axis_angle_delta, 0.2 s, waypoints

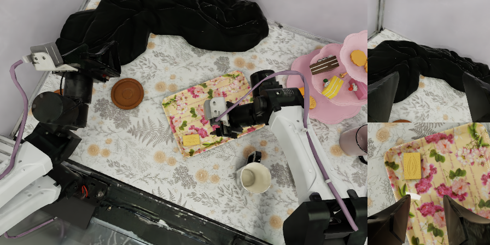R 309 -26 94, -34 73 -60, 90 43 2, 45. L 351 299 258, 96 26 10, 20 -90 39, 86. Camera 153 2 765, 19 8 -98, 36 -93 0

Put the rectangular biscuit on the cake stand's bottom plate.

right position: -2.1 1.1 -0.9; rotation: 0.38 0.51 0.77 7.7; gripper: 4.5
left position: 0.0 0.0 0.0
